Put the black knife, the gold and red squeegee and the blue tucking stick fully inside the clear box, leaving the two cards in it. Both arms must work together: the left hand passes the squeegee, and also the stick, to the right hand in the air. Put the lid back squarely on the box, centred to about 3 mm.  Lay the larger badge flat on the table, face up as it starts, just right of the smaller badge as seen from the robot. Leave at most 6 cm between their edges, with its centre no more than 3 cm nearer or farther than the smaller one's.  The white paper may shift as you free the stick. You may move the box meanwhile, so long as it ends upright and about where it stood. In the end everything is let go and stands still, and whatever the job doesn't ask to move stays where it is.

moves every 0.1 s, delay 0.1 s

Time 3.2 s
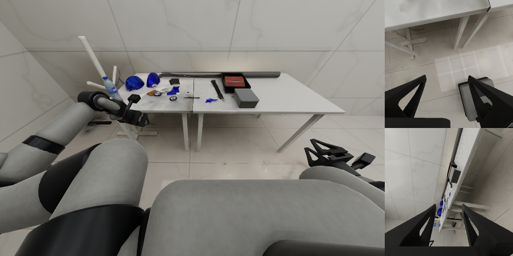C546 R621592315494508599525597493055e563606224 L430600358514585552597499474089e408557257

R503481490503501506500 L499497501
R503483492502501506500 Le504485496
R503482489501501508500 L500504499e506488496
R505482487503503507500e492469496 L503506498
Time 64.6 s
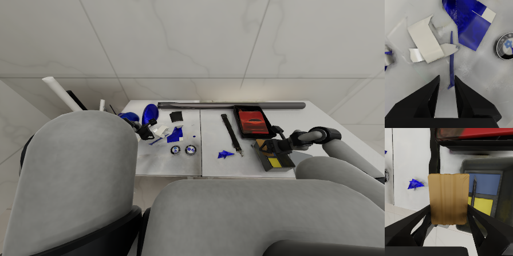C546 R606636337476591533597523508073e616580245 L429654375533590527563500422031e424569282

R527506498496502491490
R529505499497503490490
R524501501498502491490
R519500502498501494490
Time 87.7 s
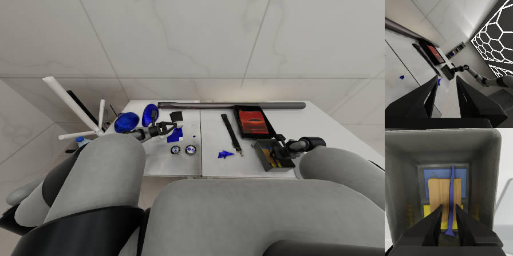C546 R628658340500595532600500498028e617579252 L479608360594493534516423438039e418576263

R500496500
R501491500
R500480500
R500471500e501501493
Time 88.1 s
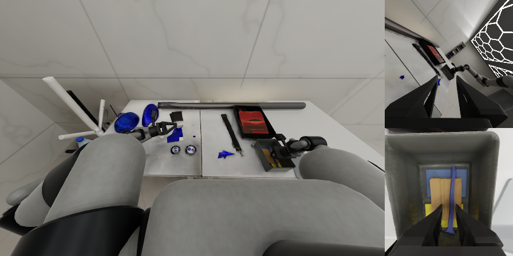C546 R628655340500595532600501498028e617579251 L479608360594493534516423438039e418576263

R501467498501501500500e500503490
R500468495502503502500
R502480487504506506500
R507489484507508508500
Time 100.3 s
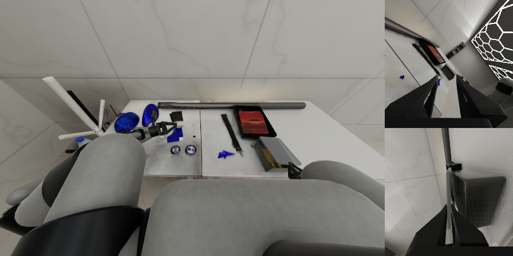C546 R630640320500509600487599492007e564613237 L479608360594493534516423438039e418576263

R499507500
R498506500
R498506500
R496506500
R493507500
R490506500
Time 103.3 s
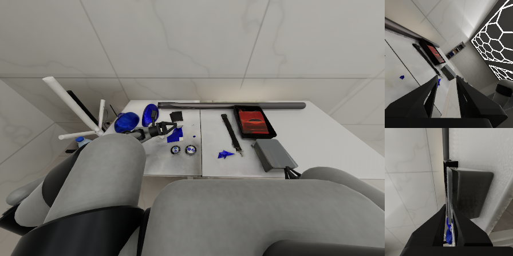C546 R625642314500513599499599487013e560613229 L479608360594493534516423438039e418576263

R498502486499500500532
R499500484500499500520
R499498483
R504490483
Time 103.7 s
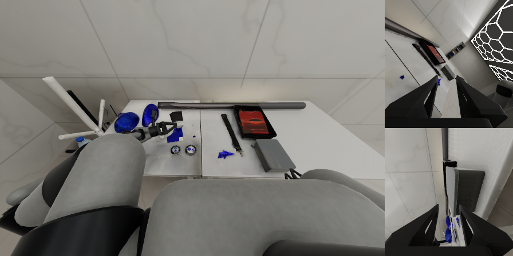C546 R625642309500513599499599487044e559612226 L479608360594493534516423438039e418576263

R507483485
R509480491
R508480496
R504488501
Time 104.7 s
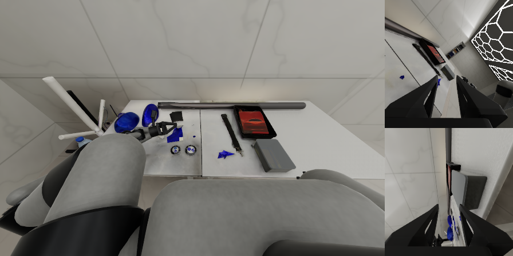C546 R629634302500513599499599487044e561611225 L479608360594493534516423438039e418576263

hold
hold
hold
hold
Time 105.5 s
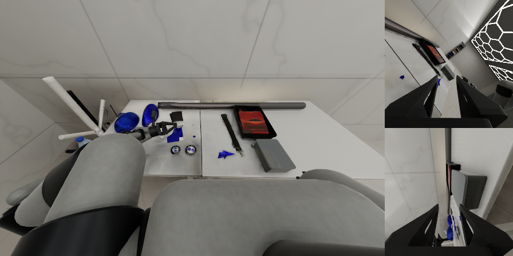C546 R629634302500513599499599487044e561611225 L479608360594493534516423438039e418576263

hold
hold
hold
hold
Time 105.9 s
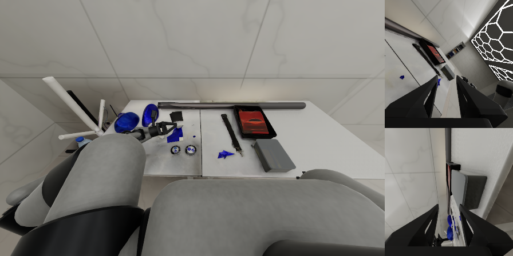C546 R629634302500513599499599487044e561611225 L479608360594493534516423438039e418576263

done
